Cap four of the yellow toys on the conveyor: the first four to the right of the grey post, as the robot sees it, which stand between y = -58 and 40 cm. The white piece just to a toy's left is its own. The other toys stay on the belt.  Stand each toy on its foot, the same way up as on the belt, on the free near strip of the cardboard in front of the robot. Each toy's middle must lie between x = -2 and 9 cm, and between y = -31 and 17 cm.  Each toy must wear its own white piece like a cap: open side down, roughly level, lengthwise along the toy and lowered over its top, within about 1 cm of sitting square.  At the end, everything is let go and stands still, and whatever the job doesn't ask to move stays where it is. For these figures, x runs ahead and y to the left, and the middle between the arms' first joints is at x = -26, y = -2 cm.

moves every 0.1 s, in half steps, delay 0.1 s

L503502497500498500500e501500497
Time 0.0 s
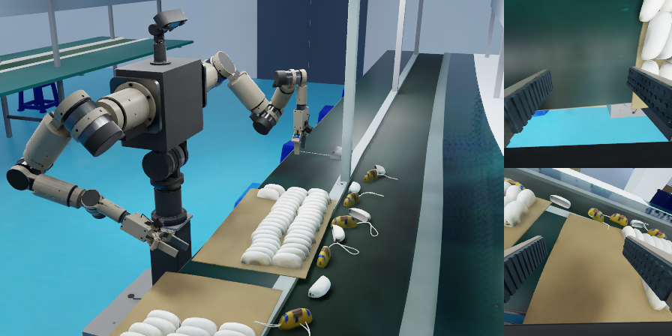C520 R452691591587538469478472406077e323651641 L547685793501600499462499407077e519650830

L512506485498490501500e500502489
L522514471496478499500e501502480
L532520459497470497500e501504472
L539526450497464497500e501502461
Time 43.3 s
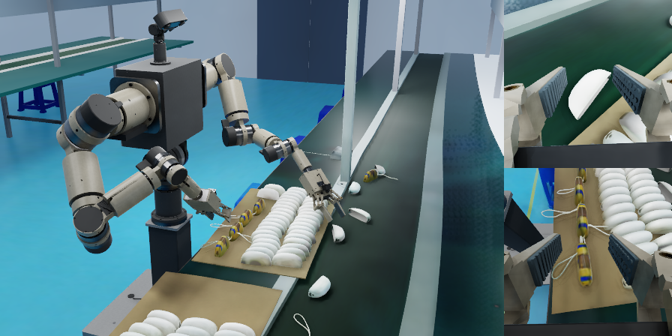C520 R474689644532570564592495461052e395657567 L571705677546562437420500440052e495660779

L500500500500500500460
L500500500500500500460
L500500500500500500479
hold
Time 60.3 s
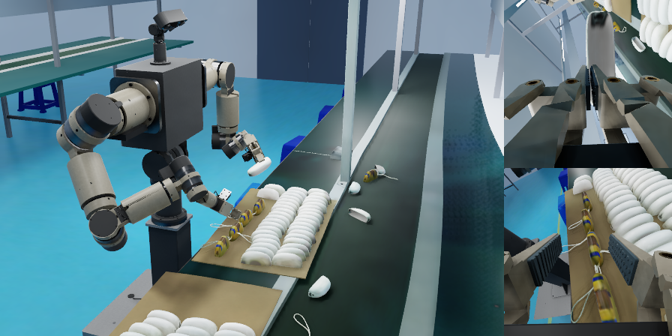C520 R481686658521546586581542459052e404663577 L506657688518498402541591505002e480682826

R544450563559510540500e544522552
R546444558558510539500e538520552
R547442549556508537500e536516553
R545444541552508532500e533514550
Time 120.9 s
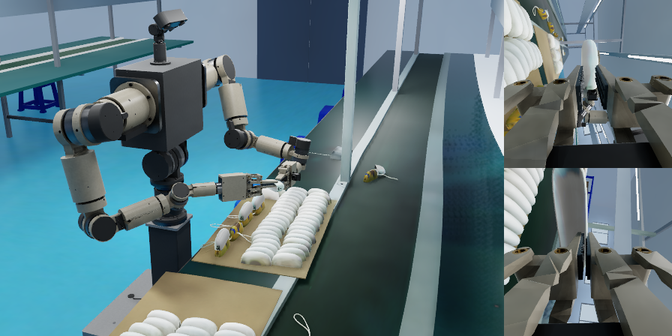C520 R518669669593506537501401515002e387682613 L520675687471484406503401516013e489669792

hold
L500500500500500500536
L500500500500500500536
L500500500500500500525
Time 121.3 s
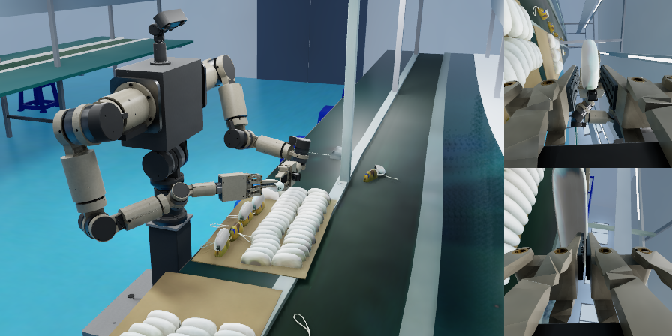C520 R518669669593506537501401515002e387682613 L520675687471484406503401516034e489669792

L500500500500500500507
hold
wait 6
L491494474e501492485
L473484425499502496500e500478458
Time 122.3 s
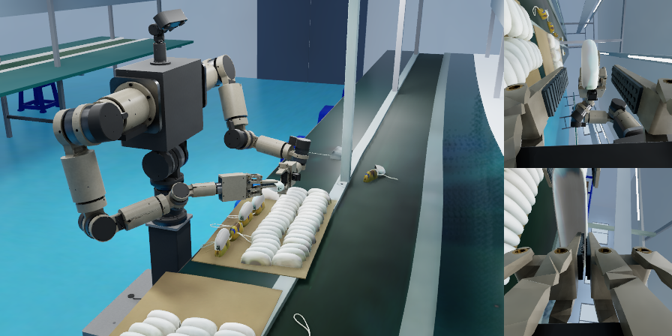C520 R518669669593506537501401515002e387682613 L519675686471484406503401515049e489669791

L467482418e501474451
L482490462e498488477
L495498493
hold
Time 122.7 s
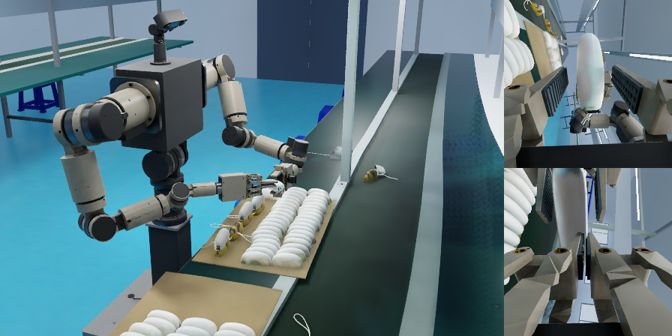C520 R518669669593506537501401515002e387682613 L515672675470484406502401516049e489666784

hold
hold
L500500500499500498460
L500500500499500498460
L502500499500500500462
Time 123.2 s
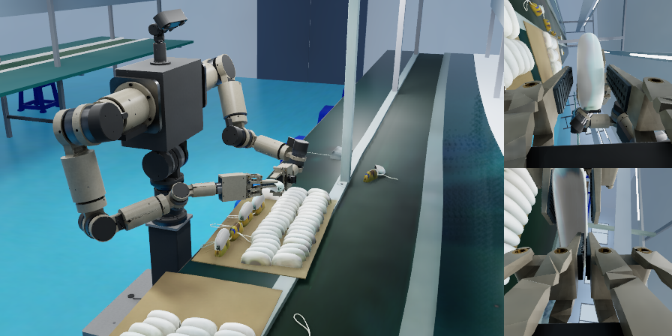C520 R518669669593506537501401515002e387682613 L515673675470484406501401516033e489666784

L500500500500500500474
L500500500500500500474
L500500500500500500474
hold
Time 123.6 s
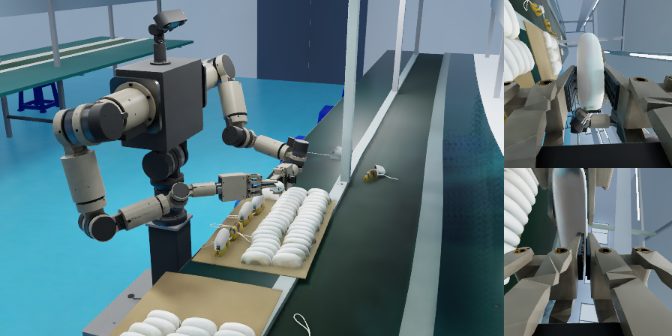C520 R518669669593506537501401515002e387682613 L515673675470484406501401516027e489666784

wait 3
R500500500500500500514
R500500500500500500513
R500500500500500500510
hold
hold
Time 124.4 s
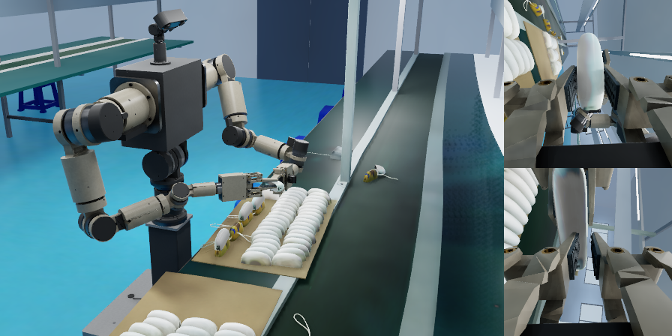C520 R518669669593506537500401515013e386682613 L515672675470484406501401516027e489666784

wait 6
R477500489e476500492
R432498471e429496474
R425496469e424492472
R463498486e461494486
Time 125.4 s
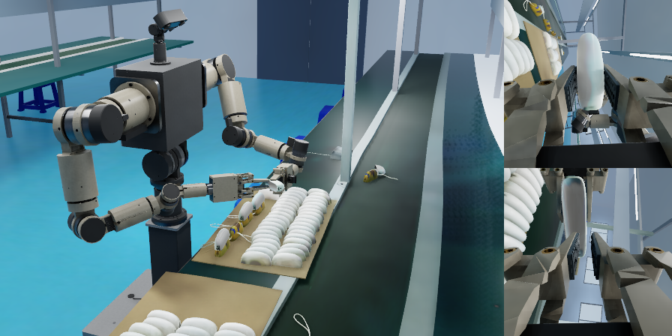C520 R509668665593506537500401515013e379681611 L515672675470484406501401516027e489666784

R493502498
hold
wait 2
L493508498504502494490e500500500
L475528494509506478490e498502501
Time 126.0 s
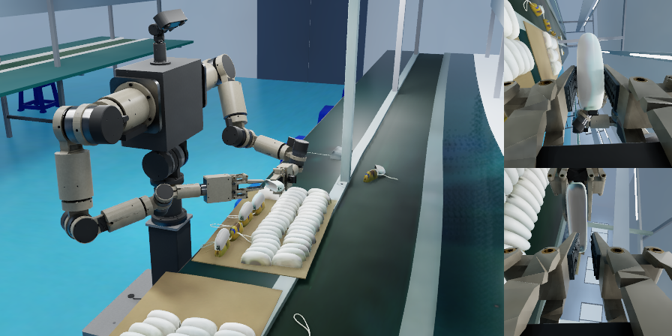C520 R506668664593506537501401515013e375680609 L515673675469485406500401516027e489666785

L454554491514512455490e499504503
L442574493518518436490e499506503
L439582496517522422490e494508502
L444582499513526412490e492510503
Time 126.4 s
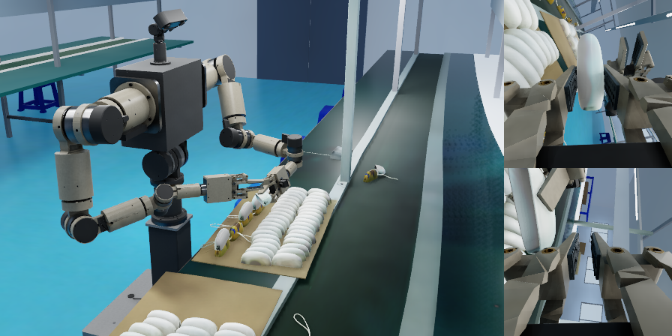C520 R506668664593506537500401515013e375680609 L504686673459511410462408506027e488667785

L454568497509530407490e494508500
L464554496504532405490e492508501
L471530491497530414490e489508500
L476510487494528424490e489508500
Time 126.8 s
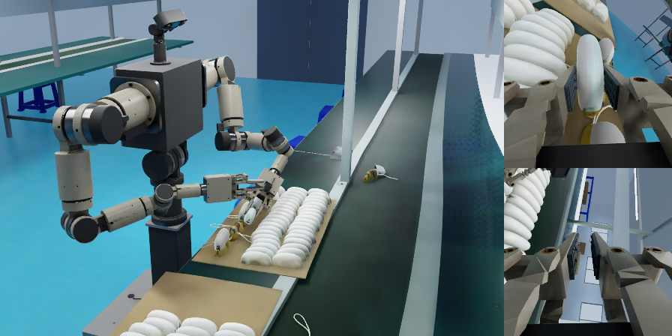C520 R506668664593506537500401515013e375680609 L495700672461546421412455517027e487669785

L480494486490526438490e491506499
L483490487491520452490e493504498
L488492491494510472490e496504499
L495496498497504492490e498502501
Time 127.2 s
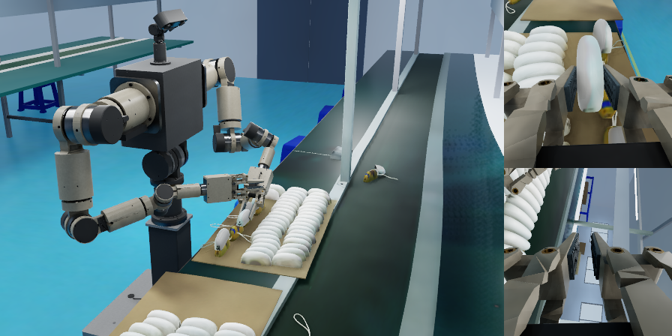C520 R506668664593506537500401515013e375680609 L492700669471557423406497534027e485670785

hold
hold
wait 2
L491506503
L479510506498500501490
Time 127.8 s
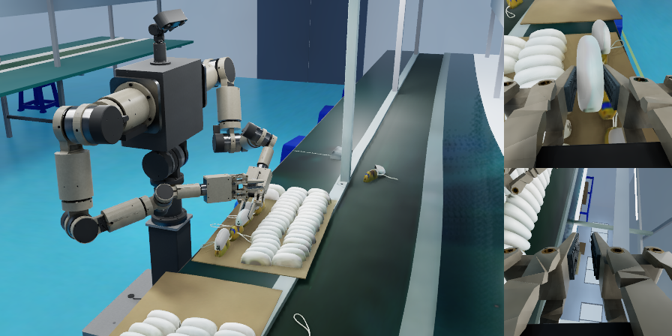C520 R506668664593506537500401515013e375680609 L491700670471557423406499535027e484671786

L475512507
L477512508497498503490e504514528
L477512508e507512531
L484512508
